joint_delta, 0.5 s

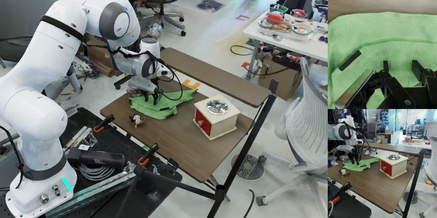R joints 9 48 4 -107 -7 155 4, 598 148 16, 0 1 -100, -24 97 1, 48. Camera -147 -630 939, 54 50 -67, 68 -73 0

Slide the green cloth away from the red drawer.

R506517495518482499505499
